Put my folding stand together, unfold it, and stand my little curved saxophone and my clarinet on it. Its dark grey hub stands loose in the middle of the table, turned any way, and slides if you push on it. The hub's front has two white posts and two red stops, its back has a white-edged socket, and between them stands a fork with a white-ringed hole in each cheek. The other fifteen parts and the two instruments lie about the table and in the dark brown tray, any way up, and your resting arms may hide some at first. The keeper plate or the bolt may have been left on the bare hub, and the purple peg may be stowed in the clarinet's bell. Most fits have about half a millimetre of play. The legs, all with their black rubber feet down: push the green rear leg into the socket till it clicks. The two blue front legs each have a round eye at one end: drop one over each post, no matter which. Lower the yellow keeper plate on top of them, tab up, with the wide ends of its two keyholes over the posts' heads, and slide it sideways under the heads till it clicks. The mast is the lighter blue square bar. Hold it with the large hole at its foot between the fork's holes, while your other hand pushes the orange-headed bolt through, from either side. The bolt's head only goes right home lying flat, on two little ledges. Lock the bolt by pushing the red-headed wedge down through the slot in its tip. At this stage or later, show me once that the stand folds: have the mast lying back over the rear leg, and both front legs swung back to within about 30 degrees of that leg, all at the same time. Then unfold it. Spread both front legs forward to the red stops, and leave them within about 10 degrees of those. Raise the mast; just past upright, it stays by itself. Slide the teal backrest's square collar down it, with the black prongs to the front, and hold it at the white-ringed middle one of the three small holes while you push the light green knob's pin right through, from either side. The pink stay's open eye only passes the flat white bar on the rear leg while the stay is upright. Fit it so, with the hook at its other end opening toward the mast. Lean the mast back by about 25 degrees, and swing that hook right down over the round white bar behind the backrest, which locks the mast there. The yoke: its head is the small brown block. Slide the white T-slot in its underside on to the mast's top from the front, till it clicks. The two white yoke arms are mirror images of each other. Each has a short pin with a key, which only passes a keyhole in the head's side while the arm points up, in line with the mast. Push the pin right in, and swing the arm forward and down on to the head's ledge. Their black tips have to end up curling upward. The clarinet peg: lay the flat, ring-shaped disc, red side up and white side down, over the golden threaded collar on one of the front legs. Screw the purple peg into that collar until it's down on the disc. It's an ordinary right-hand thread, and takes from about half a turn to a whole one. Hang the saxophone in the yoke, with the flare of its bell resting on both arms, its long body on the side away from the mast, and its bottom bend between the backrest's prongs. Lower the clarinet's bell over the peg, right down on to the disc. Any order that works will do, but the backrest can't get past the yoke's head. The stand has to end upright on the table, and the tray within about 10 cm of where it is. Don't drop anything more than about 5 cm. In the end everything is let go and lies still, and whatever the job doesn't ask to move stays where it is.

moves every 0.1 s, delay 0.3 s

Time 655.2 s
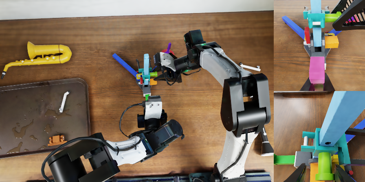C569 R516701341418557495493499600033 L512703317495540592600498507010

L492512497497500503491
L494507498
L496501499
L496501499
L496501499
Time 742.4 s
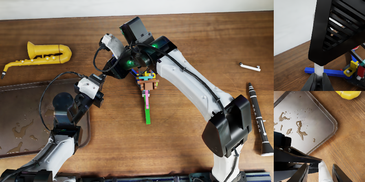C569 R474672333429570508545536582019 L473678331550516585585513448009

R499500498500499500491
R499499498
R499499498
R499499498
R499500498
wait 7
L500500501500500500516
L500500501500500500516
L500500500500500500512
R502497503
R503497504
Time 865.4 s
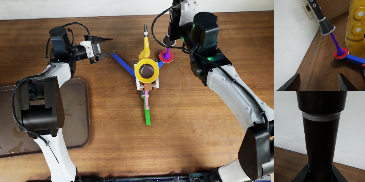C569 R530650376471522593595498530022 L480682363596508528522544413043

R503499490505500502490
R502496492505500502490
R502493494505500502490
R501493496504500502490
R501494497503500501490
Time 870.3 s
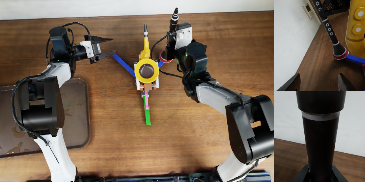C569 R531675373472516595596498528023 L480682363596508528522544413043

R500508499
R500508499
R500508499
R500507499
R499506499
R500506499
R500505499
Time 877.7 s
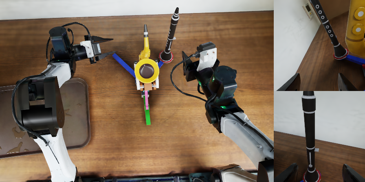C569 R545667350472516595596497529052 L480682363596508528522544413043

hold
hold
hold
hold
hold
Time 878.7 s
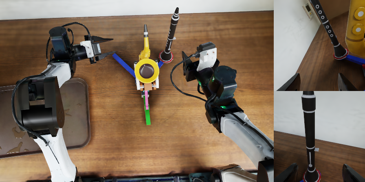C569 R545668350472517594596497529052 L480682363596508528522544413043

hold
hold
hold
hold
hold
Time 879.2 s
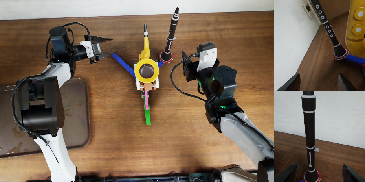C569 R545668350472517594596497529052 L480682363596508528522544413043

done
